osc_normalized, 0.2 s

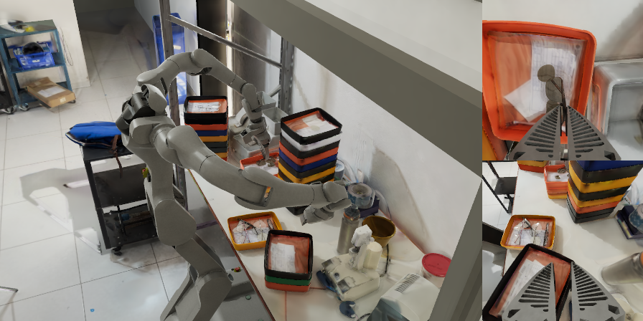R 486 -272 231, 6 56 -83, 99 -11 1, 29. L 594 340 124, 26 1 -97, -5 100 0, 9. Camera -240 -1385 1410, 31 77 -56, 93 -37 0

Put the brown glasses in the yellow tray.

[0.000, 0.000, 0.000, 0.000, 0.000, 0.000, 0.50, -0.019, -0.023, 0.159, 0.019, 0.016, -0.017, 1.00]
